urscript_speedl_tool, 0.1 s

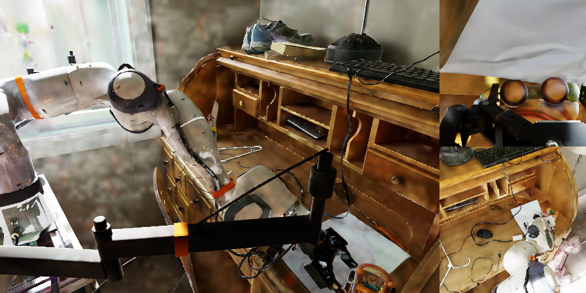R 300 563 491, 66 61 -45, 58 -3 81, 88. Camera 751, 0 41 91, 100 0 0

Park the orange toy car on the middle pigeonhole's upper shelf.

speedl(in_tool([0.000, 0.000, 0.000, -0.05, -0.01, -0.04]), a=5)
rq_move(115)
